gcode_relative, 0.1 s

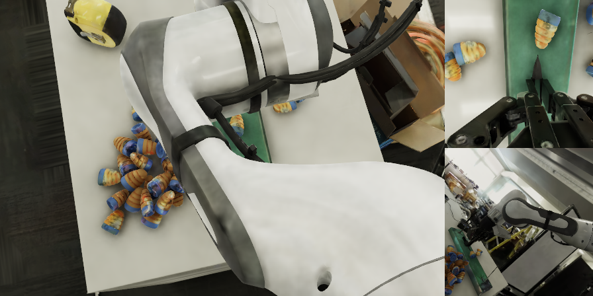R 737 111 38, -1 0 -100, -11 99 0, 13. Camera 462 148 700, 26 -2 -97, -8 -100 0

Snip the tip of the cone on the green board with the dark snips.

G91 G1 X-1.4 Y0.5 Z-0.3 A0.0 B0.0 C0.0 S2.4
